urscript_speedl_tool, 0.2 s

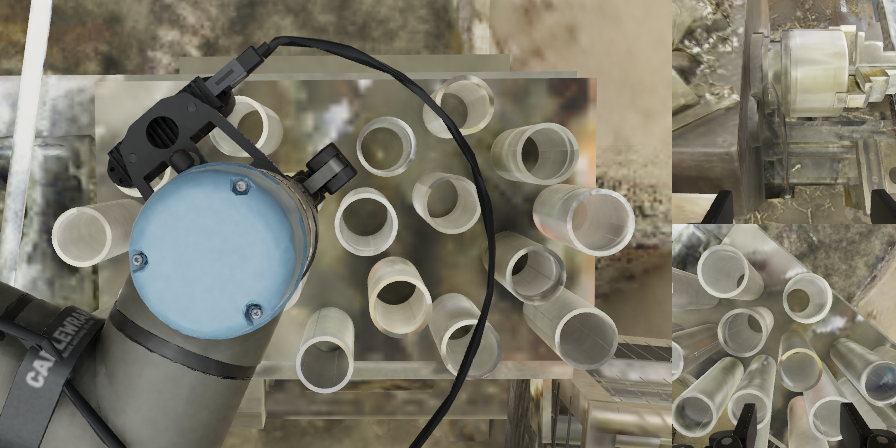R -62 742 -44, 0 100 1, 76 0 64, 58. L -1133 567 -336, 0 88 48, 100 0 0, 88. Camera 1008, -2 100 -7, 100 2 0

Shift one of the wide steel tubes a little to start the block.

speedl(in_tool([-0.003, 0.004, 0.002, -0.02, -0.02, 0.00]), a=5) # right
rq_move(87) # right
speedl(in_tool([0.000, 0.000, 0.000, 0.00, 0.00, 0.00]), a=5) # left
rq_move(0) # left
